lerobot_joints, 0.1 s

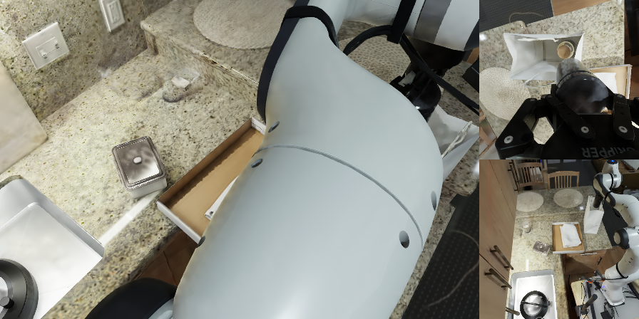R joints -6 6 2 -80 -1 97 -73, 628 -50 371, 18 -5 -98, -92 34 -19, 68. Camera 108 -24 804, 53 29 -80, 49 -87 0
{"j1.pos": -6.4, "j2.pos": 5.7, "j3.pos": 2.2, "j4.pos": -79.6, "j5.pos": -1.3, "j6.pos": 96.6, "j7.pos": -72.9, "grip.pos": 76}

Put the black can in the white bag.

{"j1.pos": -6.6, "j2.pos": 4.4, "j3.pos": 1.5, "j4.pos": -80.7, "j5.pos": -2.2, "j6.pos": 97.2, "j7.pos": -74.4, "grip.pos": 32}
